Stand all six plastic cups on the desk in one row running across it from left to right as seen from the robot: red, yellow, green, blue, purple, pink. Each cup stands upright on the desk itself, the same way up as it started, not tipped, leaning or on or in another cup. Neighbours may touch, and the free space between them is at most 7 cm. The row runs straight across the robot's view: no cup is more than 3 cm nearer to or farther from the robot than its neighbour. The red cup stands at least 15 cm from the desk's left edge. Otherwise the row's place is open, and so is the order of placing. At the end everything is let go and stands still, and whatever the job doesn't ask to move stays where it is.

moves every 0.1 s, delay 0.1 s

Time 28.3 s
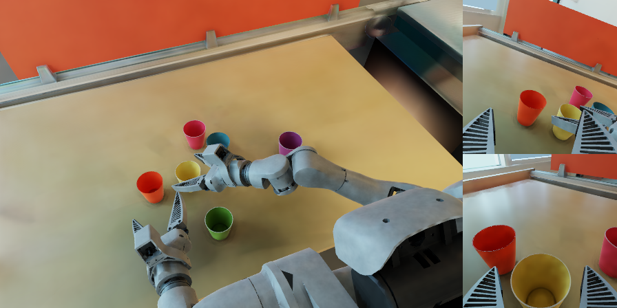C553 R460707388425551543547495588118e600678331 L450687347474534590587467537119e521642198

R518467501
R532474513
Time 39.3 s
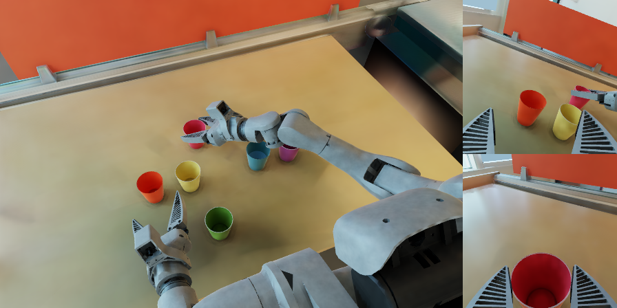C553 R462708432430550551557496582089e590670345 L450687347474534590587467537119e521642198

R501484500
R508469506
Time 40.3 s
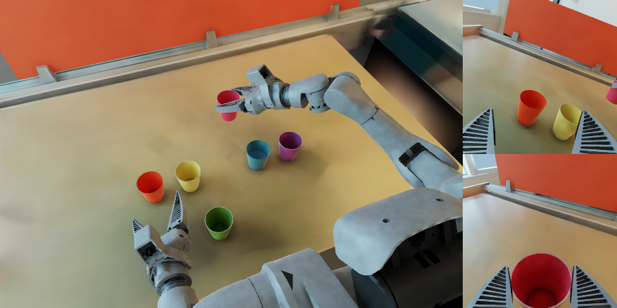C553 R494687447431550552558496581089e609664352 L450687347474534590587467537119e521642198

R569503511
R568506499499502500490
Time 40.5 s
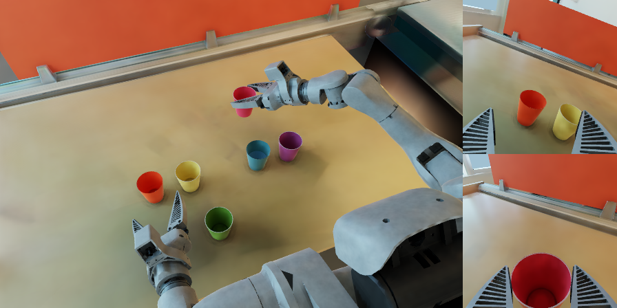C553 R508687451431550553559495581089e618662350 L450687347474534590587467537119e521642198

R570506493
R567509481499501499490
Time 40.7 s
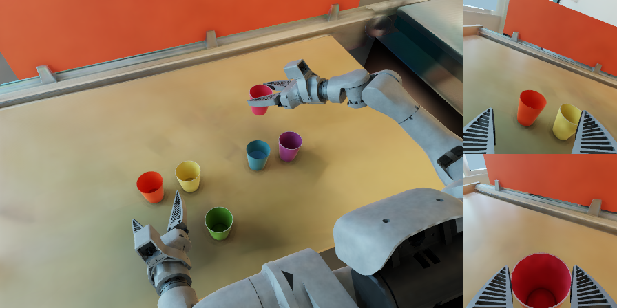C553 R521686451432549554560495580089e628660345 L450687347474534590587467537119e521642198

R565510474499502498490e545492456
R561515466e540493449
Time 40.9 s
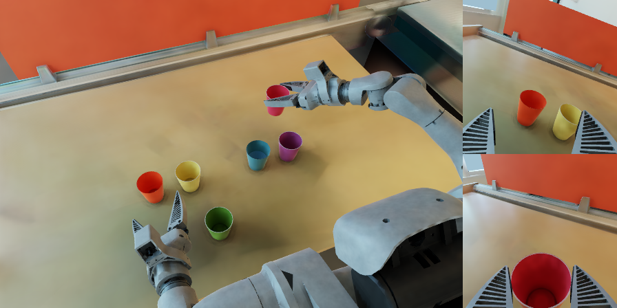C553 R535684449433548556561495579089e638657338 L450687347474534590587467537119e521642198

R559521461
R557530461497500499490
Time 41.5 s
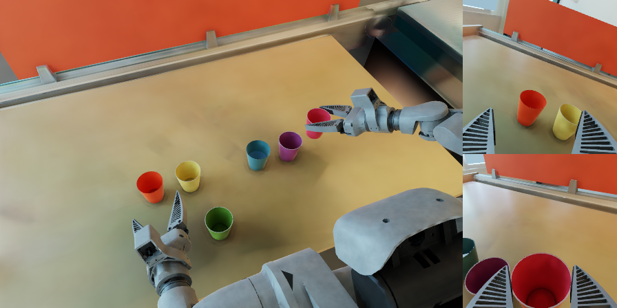C553 R566697432434550556562494578089e653655309 L450687347474534590587467537119e521642198

R508529494
R503517498
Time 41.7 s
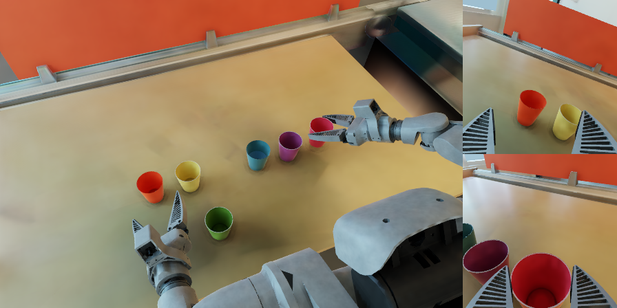C553 R568704430434551556562495578089e653656306 L450687347474534590587467537119e521642198

R502511500
R501506500
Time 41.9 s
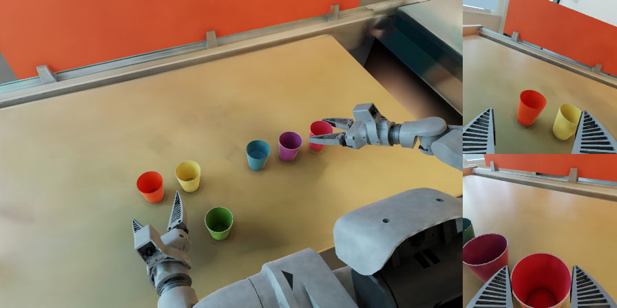C553 R569707429434551556562495578089e653656305 L450687347474534590587467537119e521642198

R501502501
hold
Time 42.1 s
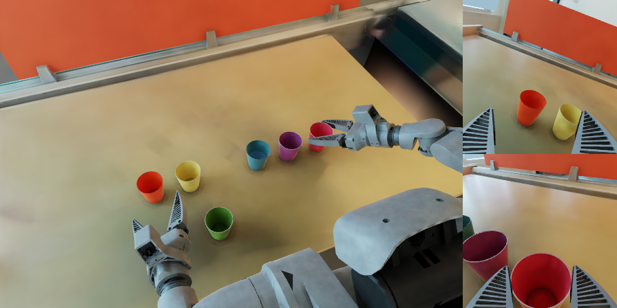C553 R569708429434551556562495578089e653657305 L450687347474534590587467537119e521642198

hold
R500500501500500500532 L508502498499503501500
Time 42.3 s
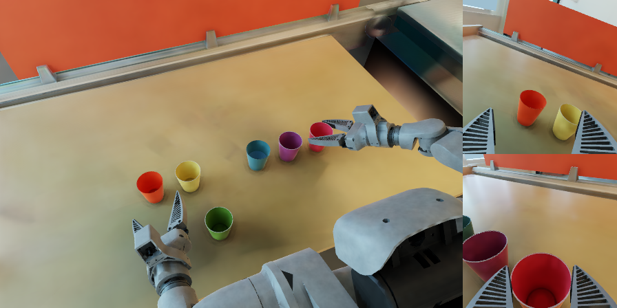C553 R569708429434551556562495578089e653657305 L450687347474534590587467537119e521641198

R500500501500500500532 L516505497498505502500
R501500500500500500528 L525509495496510505500e469479476
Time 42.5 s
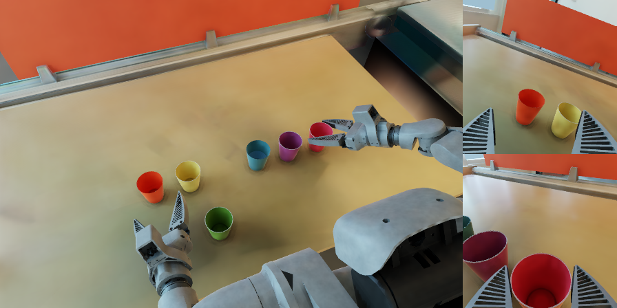C553 R569708429434551556562495578103e652657305 L452687346476534591588468536119e520640196

R501500500500500500505 L531511493495515507500e458476472
R503493498 L537513492493520508500
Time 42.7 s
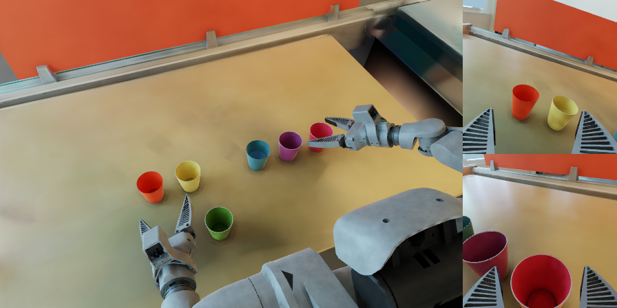C553 R569708429434551556562495578118e652657305 L457688345481536591591473530119e515637192

R506487496 L541514492493522509500
R512477489 L541514491492523510500
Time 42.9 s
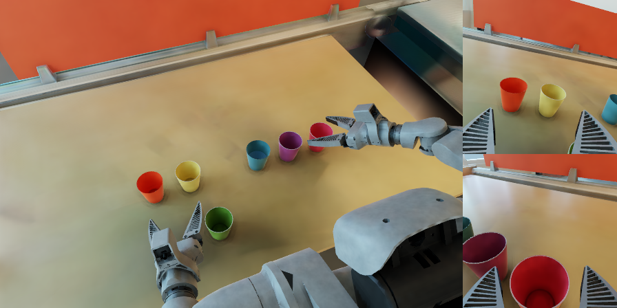C553 R570706430434550556562495578118e653656304 L464691344492539592596479517119e507633188

R516471483 L540513491492524510500
R521473478 L538512492493521509500
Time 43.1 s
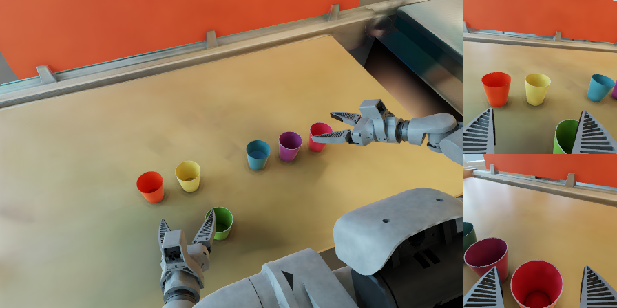C553 R573699428434550557563494578118e654654303 L472694342504544590599487502119e499630186

R525477474 L537512492494519508500
R521486477 L532511492495514506500e468491498
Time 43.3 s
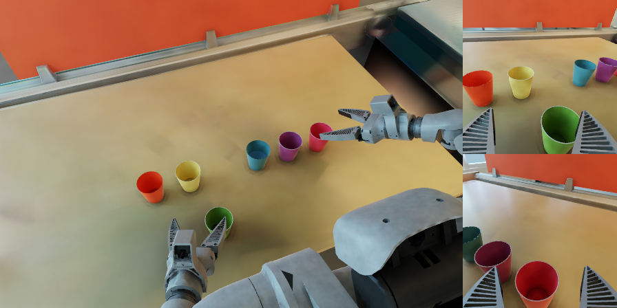C553 R578693425434550557562494578118e656652299 L479696340513548587599493489119e492628185

R515493481 L526509493496509504500e475492499
R508497489 L515505496498505502500
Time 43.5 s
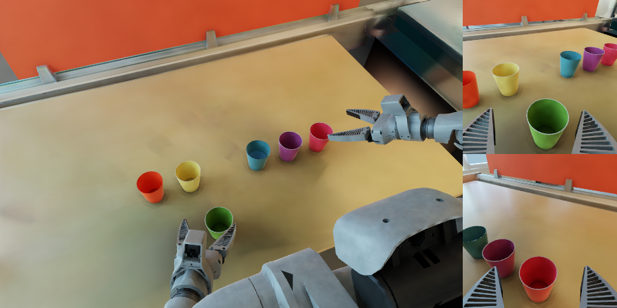C553 R582690421434550556562494578118e657651295 L485698339519551584598496480119e486627185

R503500494 L505502498
R500500497
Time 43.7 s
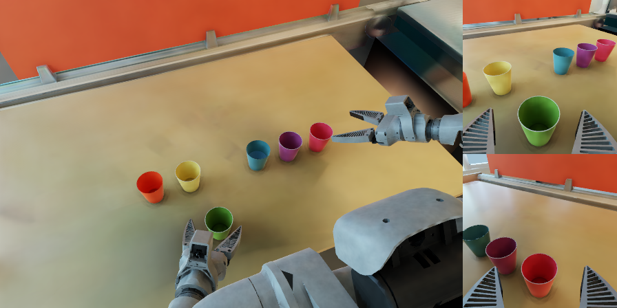C553 R583690419434550556562495578118e658650293 L487698339520552583597497478119e484626185

hold
hold
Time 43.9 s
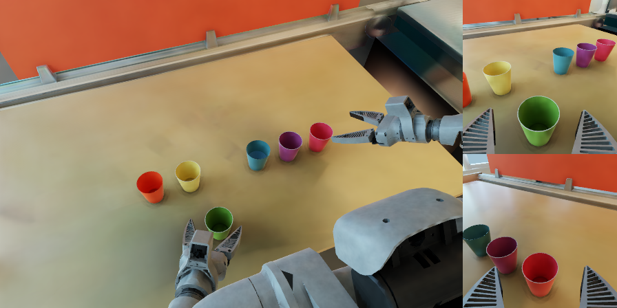C553 R583690419434551556562495578118e658650293 L488698338520552583597497478119e484626185

hold
hold
hold
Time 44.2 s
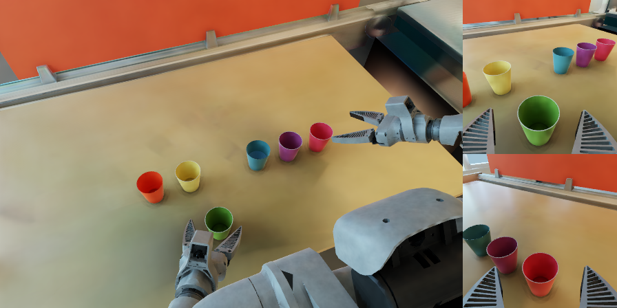C553 R583690419434551556562495578118e658650293 L487698338520553583597497478119e484626185

hold
L501505504
L501509509
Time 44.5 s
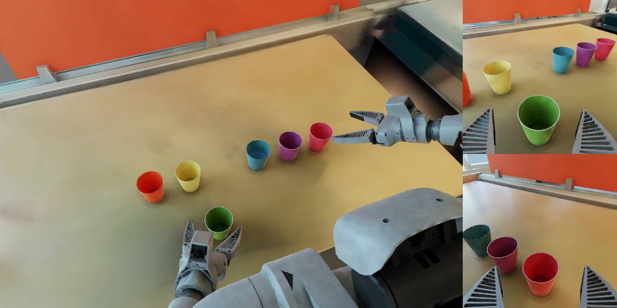C553 R583690419434551556562495578118e658650293 L488699338521553582597497477119e483627185

L502516517
L502521523
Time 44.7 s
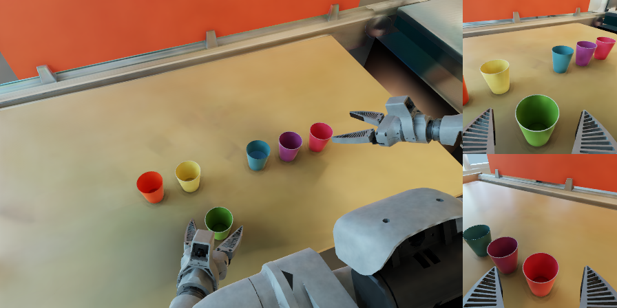C553 R583690419434551556562495578118e658650293 L488701340521553582597497477119e482630186

L501520523
L500517522
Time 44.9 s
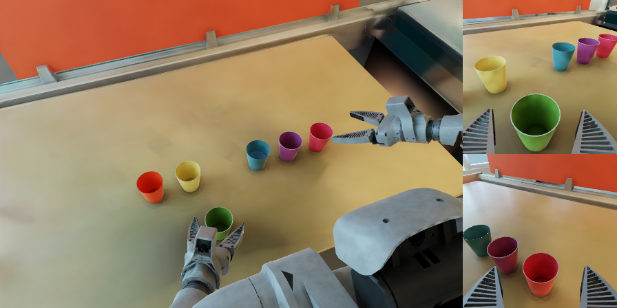C553 R583690419434551556562495578118e658650293 L489706344521553582597497477119e480637190

L500513516
L499509512
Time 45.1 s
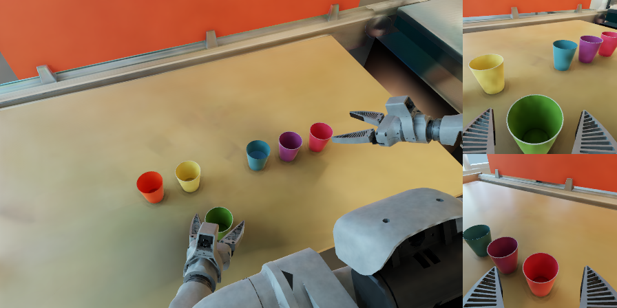C553 R583690419434551556562495578118e658650293 L490709348521553582597497477119e478643193

L499504506
L499501503
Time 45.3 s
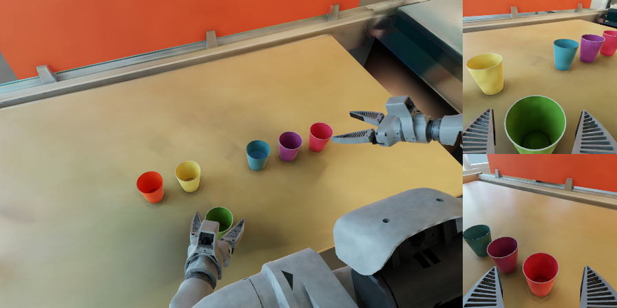C553 R583690419434551556562495578118e658650293 L490710350521552583597497477119e477645194

hold
hold
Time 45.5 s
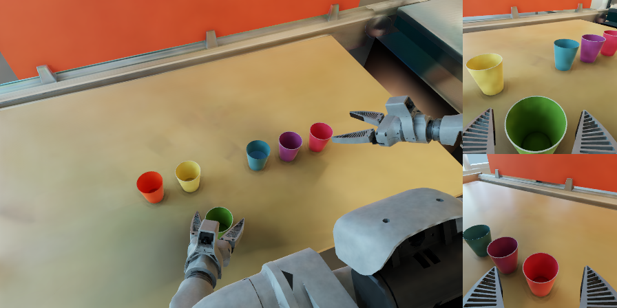C553 R583690419434551556562495578118e658650293 L490711350521552583597497477119e477645195

L499501501500499500460
L499500501500499500460
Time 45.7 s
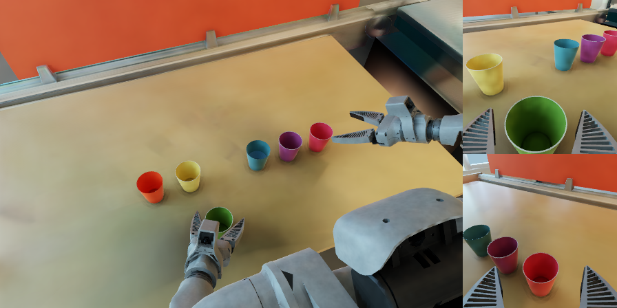C553 R583690419434551556562495578118e658650293 L490711350521552583597497477109e477645195

L499500500500500500460
L499500500500500500460
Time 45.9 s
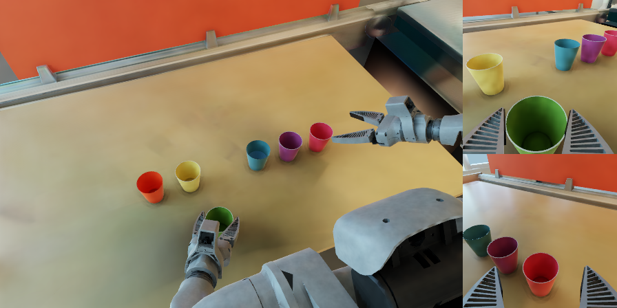C553 R583690419434551556562495578118e658650293 L490711350520552583597497478089e477645195

L500499500500500500460
L501499500500500499460
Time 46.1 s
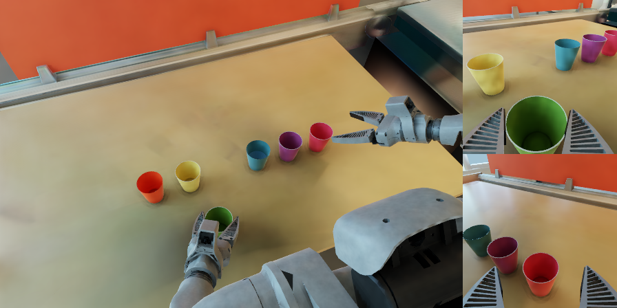C553 R583690419434551556562495578118e658650293 L489711350520553583597498478089e477645195

L501493501
L501486501
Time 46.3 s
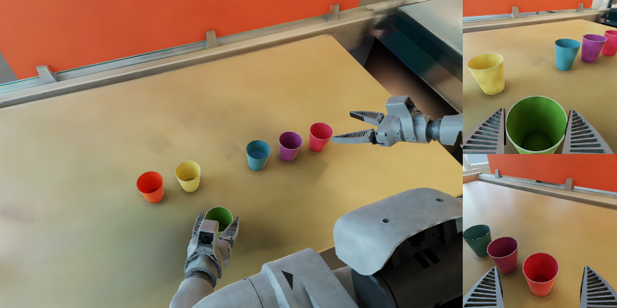C553 R583690419434551556562495578118e658650293 L489710350520553583597497478089e477646195

L502477513500503500490
L503472524500507500490
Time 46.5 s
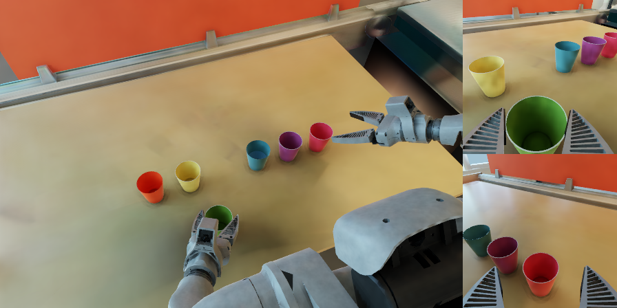C553 R583690419434551556562495578118e658650293 L490708351521553582597497477089e477647196

L504474543502513501490
L505479557502517501490
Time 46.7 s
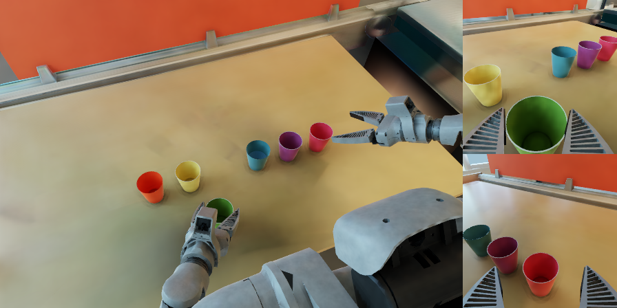C553 R583690419434551556562495578118e658650293 L491703356527554580596496471088e471653203

L501486566502520501490
L500489568502521501490
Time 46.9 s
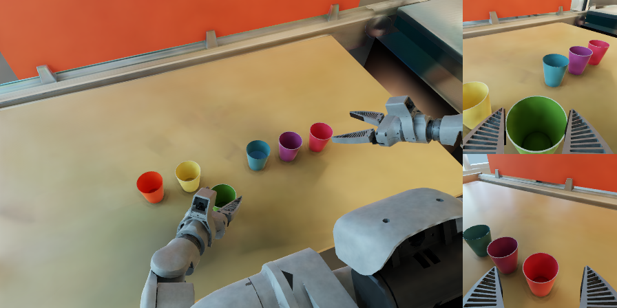C553 R583690419434551556562495578118e658650293 L493701366537553576591495459088e461662218

L499496568502519502490
L498500567502517502490
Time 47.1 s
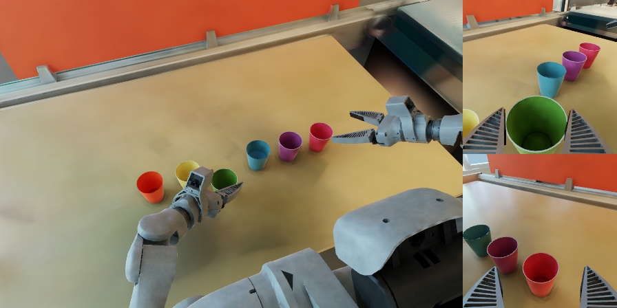C553 R583690419434551556562495578118e658650293 L495701379549553569584494446088e449665236

L497505556503512502490
L494509546503506502490
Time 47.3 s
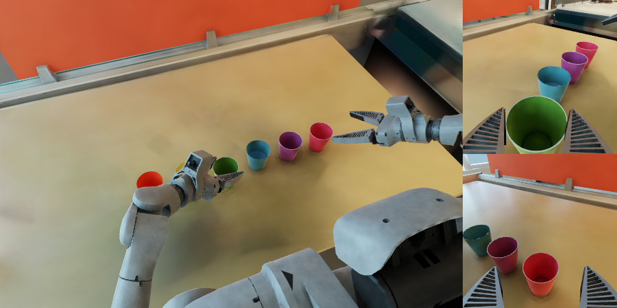C553 R583690419434551556562495578118e658650293 L496704390556553564577495437088e441664250

L497512526
L498512514
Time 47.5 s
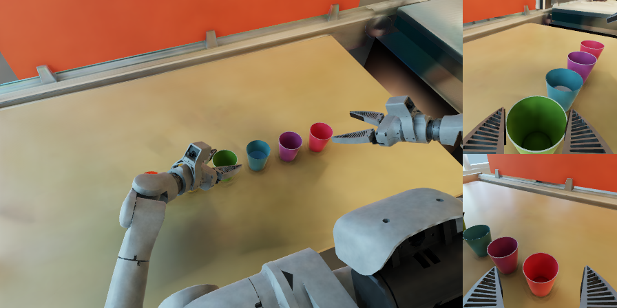C553 R583690419434551556562495578118e658650293 L495706398557553562575497434088e439664258

L500510505
L500507502
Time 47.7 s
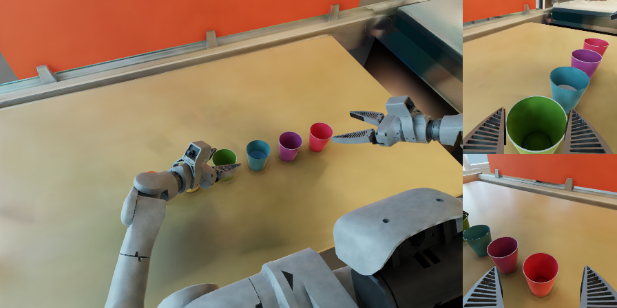C553 R583690419434551556562495578118e658650293 L495709400557553562575497434088e439664259

L500503501
L501502500
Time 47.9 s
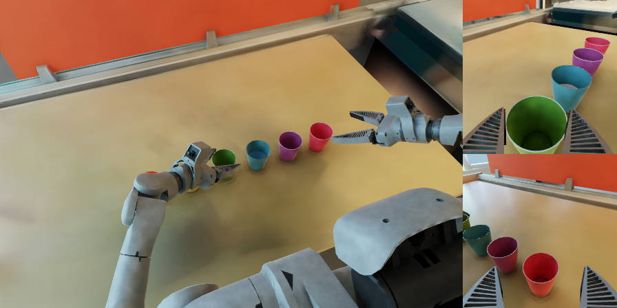C553 R583690419434551556562495578118e658650293 L494710400557553563575497434088e440664259

hold
hold
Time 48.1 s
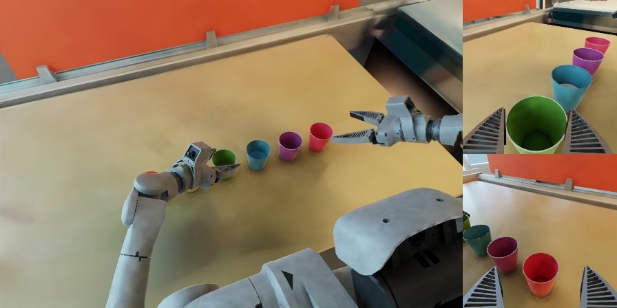C553 R583690419434551556562495578118e658650293 L494710400557553563575497434088e440664259

hold
hold
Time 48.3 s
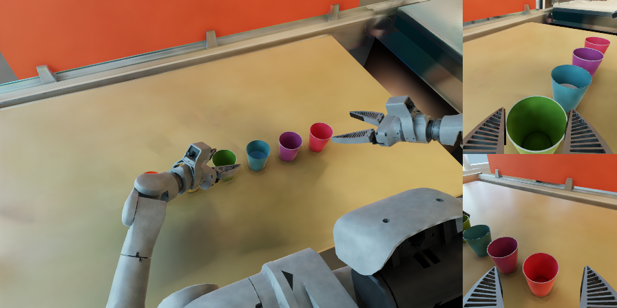C553 R583690419434551556562495578118e658650293 L495710400557553563575497434088e440664259

hold
hold
L500500500500500500533
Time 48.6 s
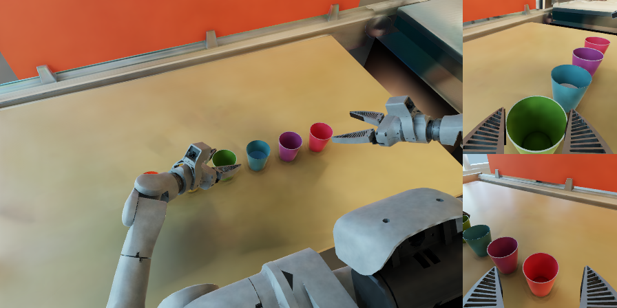C553 R583690419434551556562495578118e658650293 L495710400557553563575497434088e440664259

L500500500500500500533
L500500500500500500530
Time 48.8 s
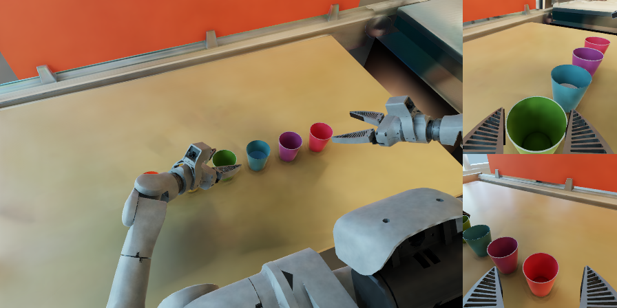C553 R583690419434551556562495578118e658650293 L495710400557553563575497434102e440664259

L500500500500500500506
L498494498
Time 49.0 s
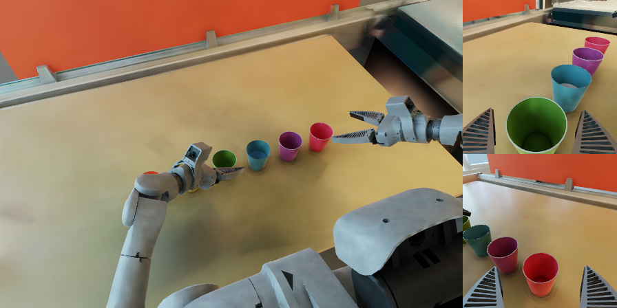C553 R583690419434551556562495578118e658650293 L495710400557553563575497434119e440664259

L496488496
L496478488
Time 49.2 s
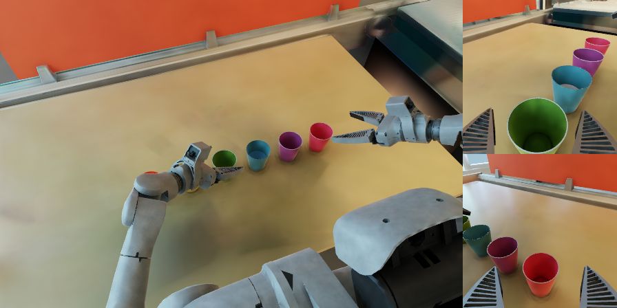C553 R583690419434551556562495578118e658650293 L494709400557553563575498434119e439664259

L497472482
L506472469500500499500
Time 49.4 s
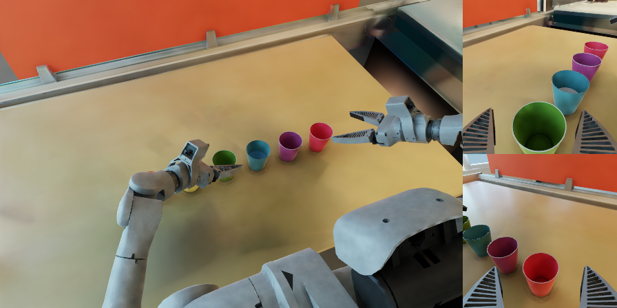C553 R583690419434551556562495578118e658650293 L492703398557552564575498434119e439663257

L514473458
L524482450499501498500
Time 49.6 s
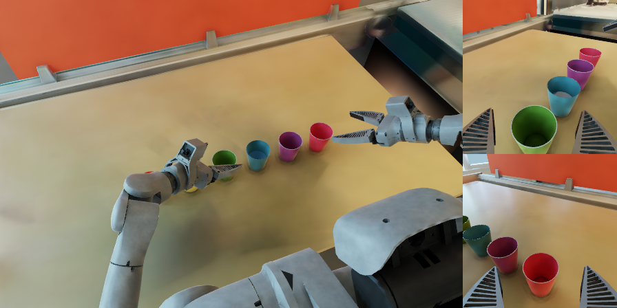C553 R583690419434551556562495578118e658650293 L493697392557551564576499435119e439662252

L528487449500500498500
L528492454
